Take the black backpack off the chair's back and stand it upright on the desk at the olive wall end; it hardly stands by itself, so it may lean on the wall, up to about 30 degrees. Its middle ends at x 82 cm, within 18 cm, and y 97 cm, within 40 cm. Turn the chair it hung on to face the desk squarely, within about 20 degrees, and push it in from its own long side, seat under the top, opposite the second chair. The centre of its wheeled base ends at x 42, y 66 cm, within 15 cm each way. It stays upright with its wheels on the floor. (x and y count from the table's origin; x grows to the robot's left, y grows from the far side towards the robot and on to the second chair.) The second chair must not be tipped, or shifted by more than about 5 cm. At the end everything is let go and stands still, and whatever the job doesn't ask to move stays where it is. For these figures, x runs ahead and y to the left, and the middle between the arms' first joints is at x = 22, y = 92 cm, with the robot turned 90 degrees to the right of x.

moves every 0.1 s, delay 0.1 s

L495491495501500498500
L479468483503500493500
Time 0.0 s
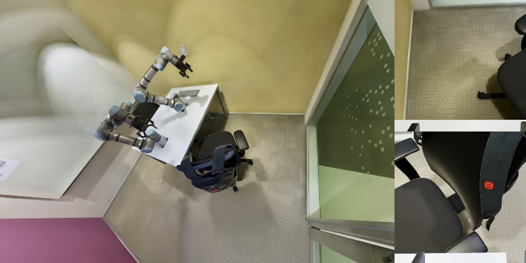C548 R346642381545587478456500410087 L422641536543588481457502410087

L452434465505501485500
L414397448506501475500
L422409455504501478500
L383389449502501470500
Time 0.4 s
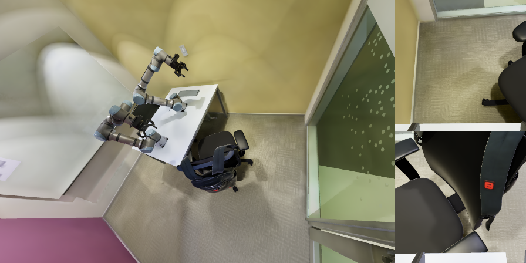C548 R346642381545587478456500410087 L409625527555582484457511410087

L406417463501501477500
L362400463498502469500
L389425473498502476500
L414445483498501482500
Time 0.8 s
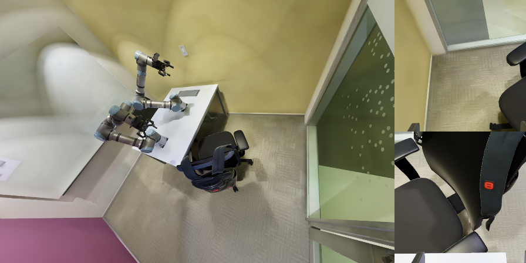C548 R346642381545587478456500410087 L383602518571568483459521411087

L374435491493502476500
L399451496494502481500
L346439506489504472500
L375454509491503478500
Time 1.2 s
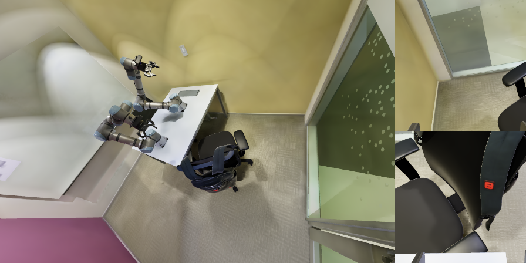C548 R346642381545587478456500410087 L361590515580556480462524411087

L404467509492502483500
L375467524488504479500
L404477521490503484500
L371477537486505479500
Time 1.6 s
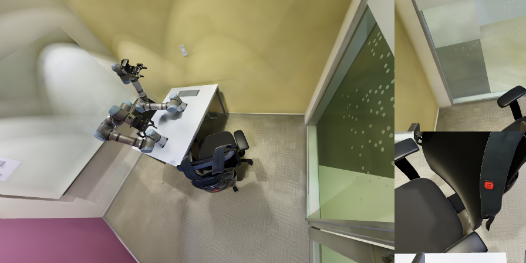C548 R346642381545587478456500410087 L329579519589537474464523410087

L400484531489504484500
L391488540487505483500
L408493538488504486500
L432496529491503489500
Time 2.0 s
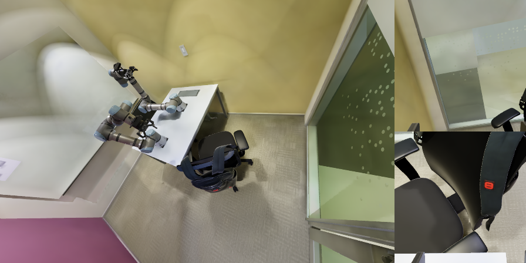C548 R346642381545587478456500410087 L303575527592521467463518409087

L456498520494502493500
L476499512497501496500
L487499506
L493499503
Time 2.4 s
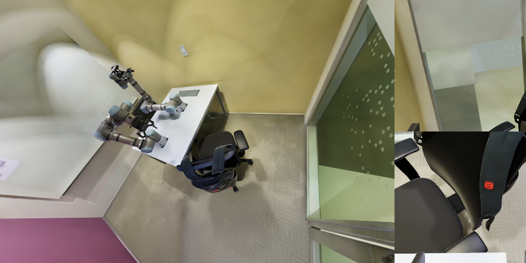C548 R346642381545587478456500410087 L294575531593515465463516409087

L496500502
L498500501
hold
hold
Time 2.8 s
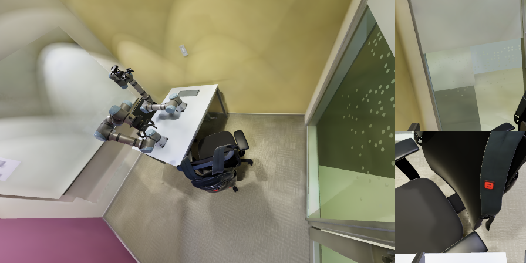C548 R346642381545587478456500410087 L292574532593514465463516409087

R502500500
R509500498501498500500
R519500496501495499500
R532499492502491498500
R544499486502488496500
R556500479502484494500
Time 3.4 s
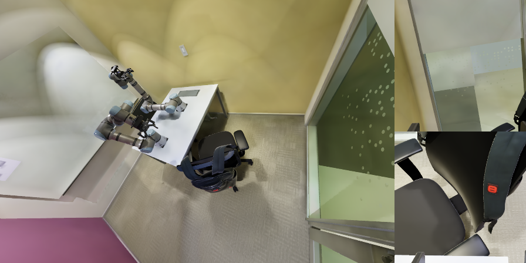C548 R351642379546587481461501408087 L292574532593514465463516409087

R566502469501481492500
R573504457500479490500
R576507443498477487500
R575511428496475485500
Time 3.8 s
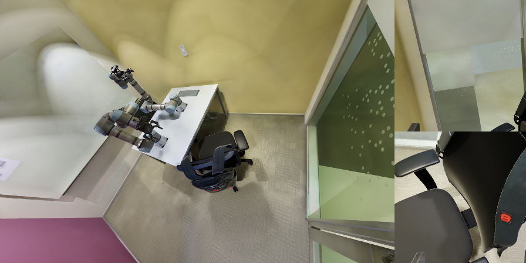C548 R365642373553584489474504404087 L292574532593514465463516409087

R570515414493474482500
R562520402489473480500
R550524392486474478500
R535529386483475476500
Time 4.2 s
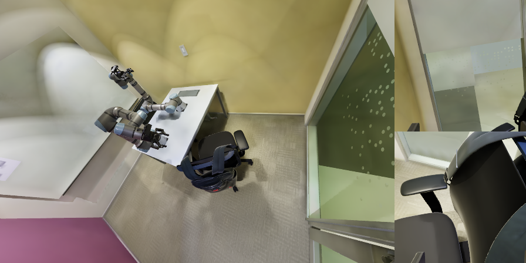C548 R384646351567574499498500400087 L292574532593514465463516409087

R520533383480477476500
R505537385478479476500
R491539390477481477500
R480539400476483478500
